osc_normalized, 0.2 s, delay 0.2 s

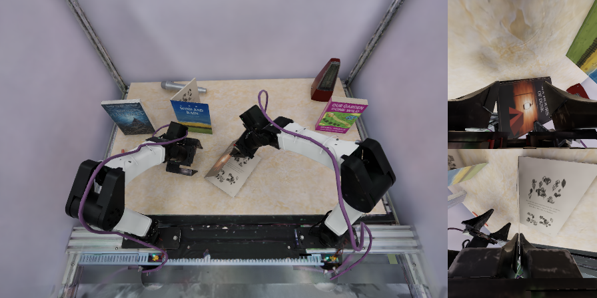R 284 9 126, 29 41 -86, -50 -71 -50, 2. L 293 161 57, 33 -14 -93, 91 -20 35, 90. Camera -108 20 863, 48 3 -87, 0 -100 -4

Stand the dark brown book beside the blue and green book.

[0.003, -0.001, 0.000, 0.000, 0.000, 0.000, 1.00, 0.000, 0.000, 0.009, -0.001, -0.006, 0.001, -1.00]
